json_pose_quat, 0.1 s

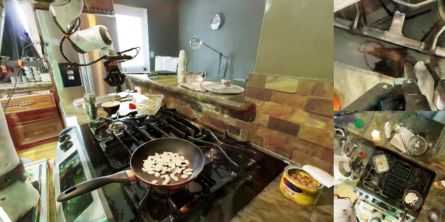R 460 375 163, 10 -29 -95, -95 -30 -1, 15. Camera 197 -540 373, 50 79 -35, 84 -54 -1
{"arm": {"position": [0.460, 0.375, 0.163], "rotation": [0.089, 0.797, -0.583, 0.129], "gripper": 0.015}}

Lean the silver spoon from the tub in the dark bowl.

{"arm": {"position": [0.461, 0.386, 0.136], "rotation": [0.080, 0.811, -0.567, 0.125], "gripper": 0.000}}
